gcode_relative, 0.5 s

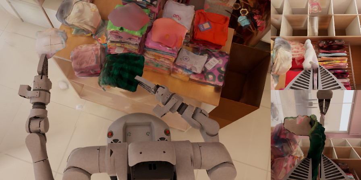R 385 17 316, 62 78 -4, 3 3 100, 18. L 502 467 358, 100 0 0, 0 -1 100, 9. Camera -49 48 1365, 34 -1 -94, -4 -100 0

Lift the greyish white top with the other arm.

T1 G91 G1 X53.0 Y128.1 Z-41.1 A-0.4 B-0.1 C2.4 S0.0
T2 G91 G1 X0.1 Y0.2 Z1.5 A-0.3 B-0.2 C-0.1 S0.0
